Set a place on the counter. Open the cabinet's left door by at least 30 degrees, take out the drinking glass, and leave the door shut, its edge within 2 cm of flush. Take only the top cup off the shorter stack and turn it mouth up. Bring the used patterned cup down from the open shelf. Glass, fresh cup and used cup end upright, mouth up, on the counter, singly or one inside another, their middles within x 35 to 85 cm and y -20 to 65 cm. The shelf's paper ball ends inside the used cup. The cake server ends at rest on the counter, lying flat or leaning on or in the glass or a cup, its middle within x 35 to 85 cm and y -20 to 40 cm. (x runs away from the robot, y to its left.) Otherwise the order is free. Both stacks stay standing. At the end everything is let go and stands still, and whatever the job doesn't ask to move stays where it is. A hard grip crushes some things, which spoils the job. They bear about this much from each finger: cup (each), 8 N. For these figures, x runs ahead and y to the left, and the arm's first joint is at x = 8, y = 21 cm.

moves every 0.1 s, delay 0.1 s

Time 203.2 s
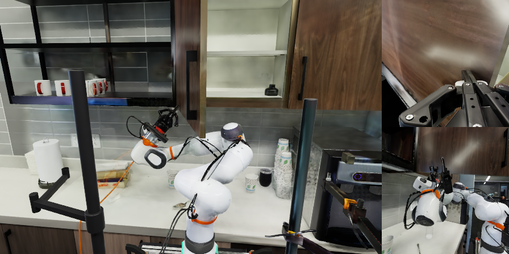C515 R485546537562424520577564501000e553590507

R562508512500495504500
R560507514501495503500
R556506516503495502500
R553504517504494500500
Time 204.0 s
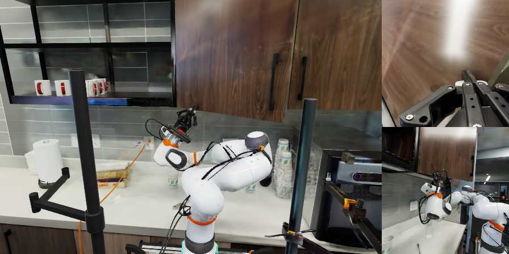C515 R507547546553418522582557512001e575594484

R532501519503489493500
R528502519502487493500
R524501519501487494500
R521500518500486494500
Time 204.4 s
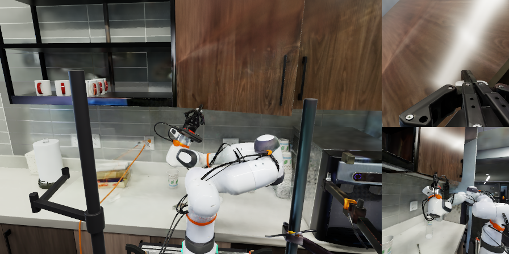C515 R514548553544414525585549520001e582594472

R519499518499487496500
R518497517498487497500
R516497516498488499500
R515497514498489500500
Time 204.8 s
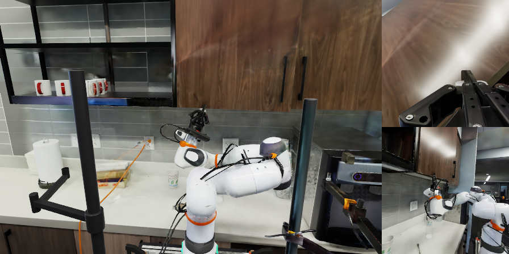C515 R518548559537413532584546528001e584594464

R513497512498491502500
R512496511499492502500
R510496509499492503500
R511496508499493503500
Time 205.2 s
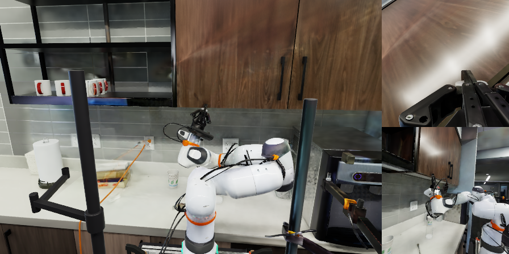C515 R519549563535414537582547532001e585593460

R511495505500495503500
R511496504500496503500
R511497504500496503500
R511498504500497502500
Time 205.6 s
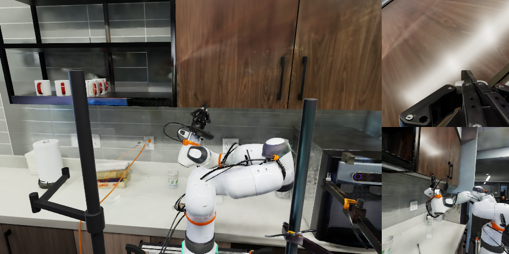C515 R519548563535414538581548534001e585593460

R511498504500497502500
R511498504500497502500
R511498504500498502500
R511498504
